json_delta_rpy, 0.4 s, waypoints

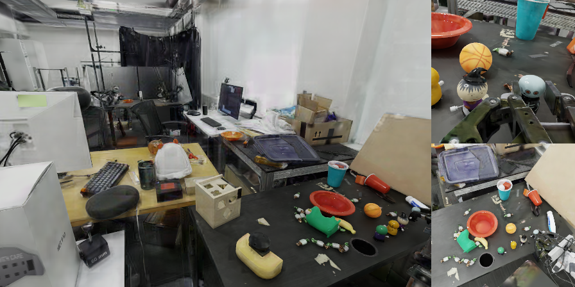R 247 -473 68, 96 -11 -27, -9 -99 11, 30. Camera 250 598 603, 71 -61 -35, -65 -76 1

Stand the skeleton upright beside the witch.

{"arm": {"position": {"x": 0.6, "y": -0.8, "z": -21.2}, "rotation": {"roll": 1.6, "pitch": 0.8, "yaw": 0.1}, "grip": 0.00}}
